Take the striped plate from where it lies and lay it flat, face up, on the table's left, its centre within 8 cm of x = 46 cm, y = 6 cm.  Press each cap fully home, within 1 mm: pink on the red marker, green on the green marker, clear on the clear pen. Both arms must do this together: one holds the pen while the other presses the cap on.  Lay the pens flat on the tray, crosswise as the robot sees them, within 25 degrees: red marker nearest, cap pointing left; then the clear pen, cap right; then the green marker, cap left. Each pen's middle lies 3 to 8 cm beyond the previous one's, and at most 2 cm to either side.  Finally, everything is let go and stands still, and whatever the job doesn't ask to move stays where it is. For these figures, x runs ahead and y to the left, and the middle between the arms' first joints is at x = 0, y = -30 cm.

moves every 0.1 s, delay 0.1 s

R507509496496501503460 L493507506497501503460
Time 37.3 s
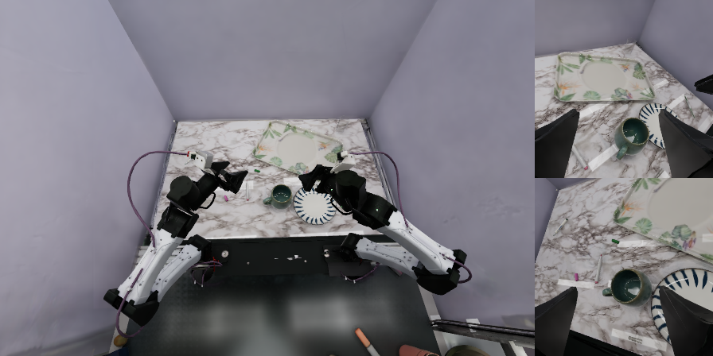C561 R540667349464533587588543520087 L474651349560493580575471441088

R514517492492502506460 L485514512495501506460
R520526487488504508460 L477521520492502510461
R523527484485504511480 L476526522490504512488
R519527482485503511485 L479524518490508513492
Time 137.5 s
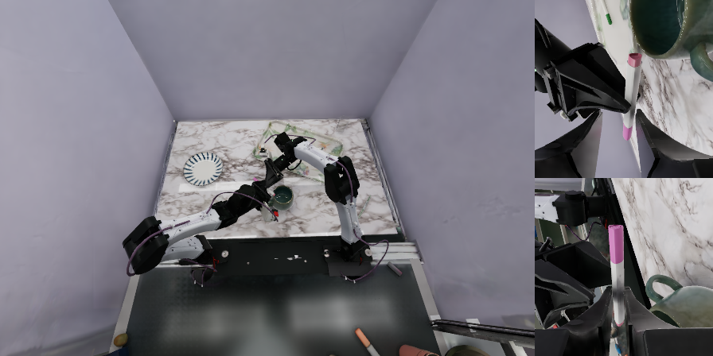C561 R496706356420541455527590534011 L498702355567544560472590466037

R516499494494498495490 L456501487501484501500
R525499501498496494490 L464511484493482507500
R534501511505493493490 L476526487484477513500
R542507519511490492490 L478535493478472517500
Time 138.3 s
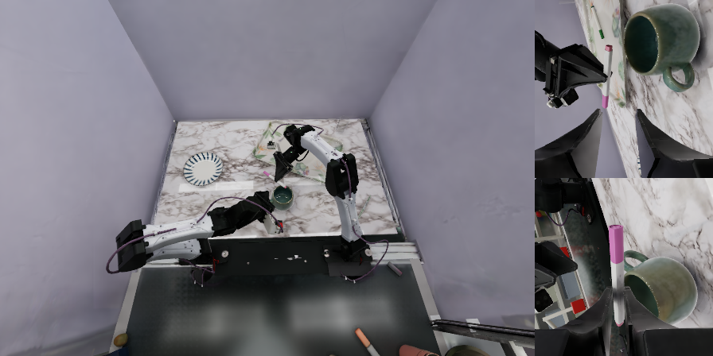C561 R509706365427553457529582550011 L502698340566551554474584453037

R536513508510488491490 L475526505486471517500
R541514510511488490490 L473528505486470518500
R535512509509490491490 L472526508489472518500
R537513512511489491490 L473526506489473518500
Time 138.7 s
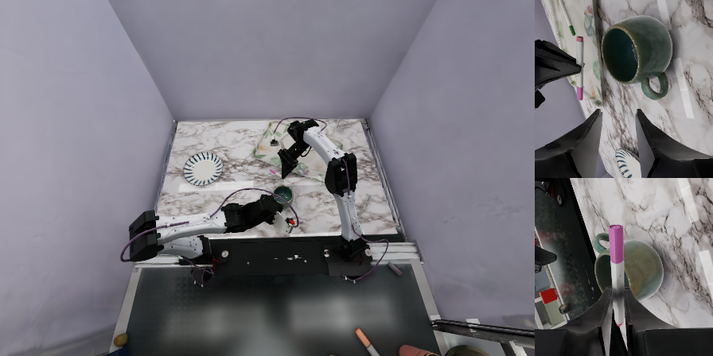C561 R517708371434563460528571565011 L507701336557566549473572436037

R538514512512488490490 L473525505489473519500
R533513510509489491490 L472521507492475517500
R535513511511488491490 L476521505491475518500
R537514513512487490490 L475523503489475519500
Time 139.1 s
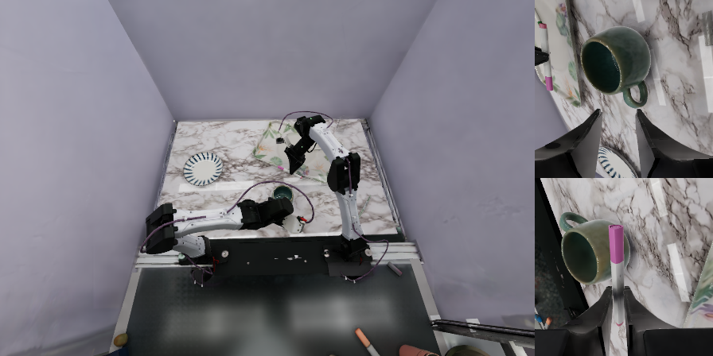C561 R526710377441573466526557578011 L512705332547576544475560424037

R533513510509489491490 L475519506491477518500
R536512514511489491490 L476521504490478519500
R538512517513488491490 L474522502489478520500
R532511513511489492490 L474518504492479519500
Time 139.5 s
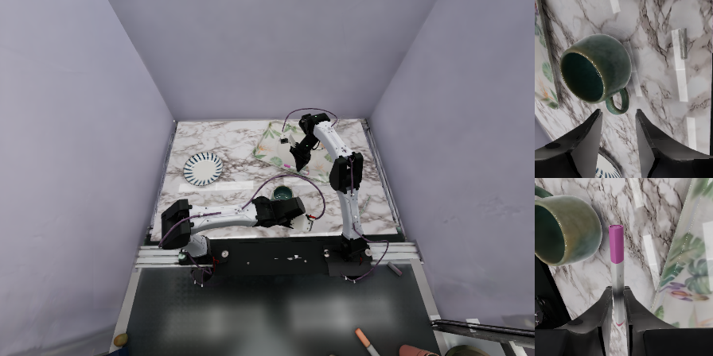C561 R535713383449581471521544587011 L516708329538585536479546414037

R535511516513489492490 L477520503491479520500
R537511518515488492490 L476520501490479521500
R532509514513489493490 L475517505492481520500
R534507515515488493490 L476519504491481521500
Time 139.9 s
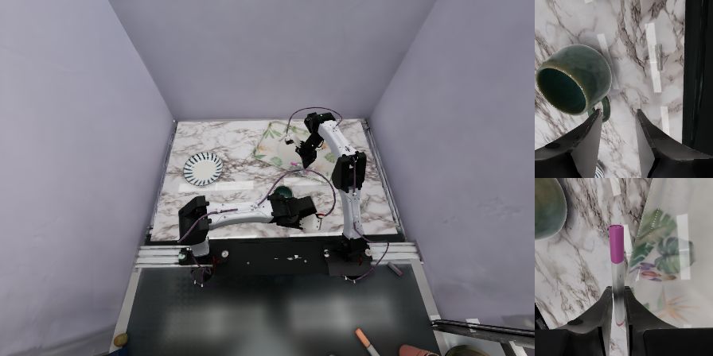C561 R544717390456587478515531594011 L522710325531592525483531406037

R535503518518488493490 L474520502490480522500
R530499515516489494490 L474516505493482521500
R531503517518489493490 L475519504491481522500
R532510520520488493490 L474520503490481523500
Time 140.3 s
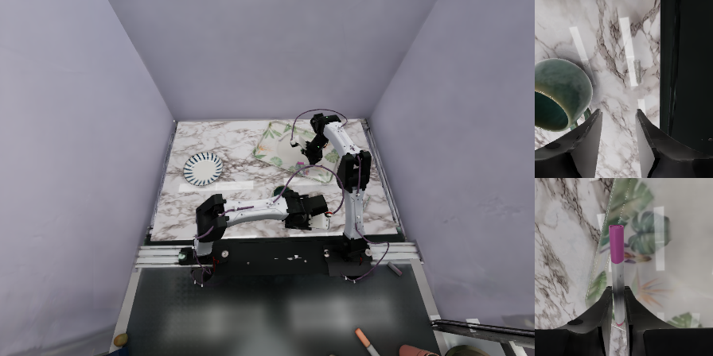C561 R553721395462592487508517598011 L527714320523596513489516402037

R526511513516489493490 L474517506492483521500
R519514512514491494490 L474524506494484521500
R512515510512493496490 L470528507496485521500
R509516506510495496490 L473529510498486520500
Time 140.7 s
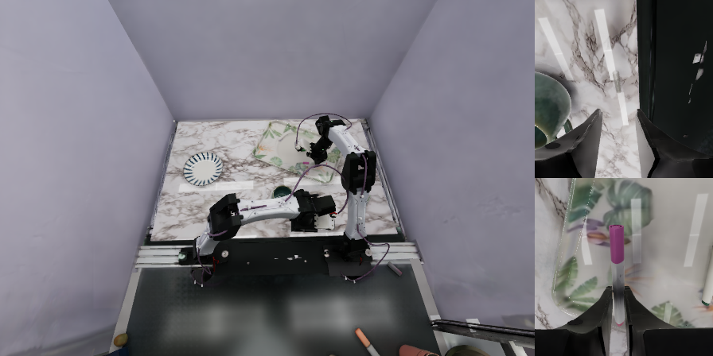C561 R560727400467594496500504600011 L531718316517599500494501400037

R506509502507496497490 L471524514501488519500
R504506502504497498490 L469516517503489517500
R504504501502498498490 L467508519505490516500
R503506497499499498490 L467505520506491515500
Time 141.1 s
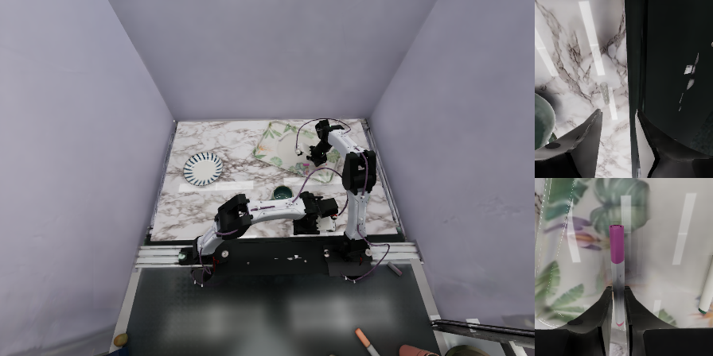C561 R561732402468595501496498600011 L532723313513599494498494400037

R503508494497499498490 L466506521507491515500
R503511492496500498490 L465507521507492515500
R504513492495500498490 L466507522507492515500
R504516492494500498490 L470507521507494514500
